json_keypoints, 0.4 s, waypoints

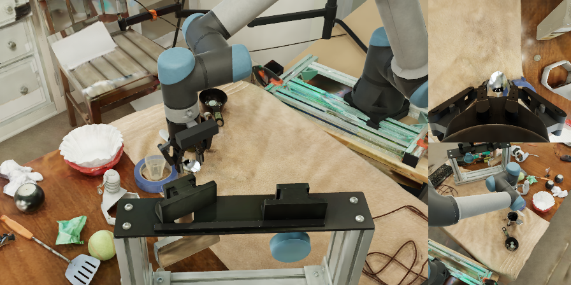R 644 -22 69, -7 2 -100, 100 -7 -7, 42. Camera 1086 731 910, -42 -62 -67, -83 56 0
{"arm": {"points": [652.0, -24.1, 188.4, 612.8, -19.6, 70.9, 674.8, -24.0, 66.5]}}

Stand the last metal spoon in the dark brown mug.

{"arm": {"points": [655.7, -77.3, 225.7, 600.3, -63.6, 119.6, 619.9, -55.6, 112.7]}}
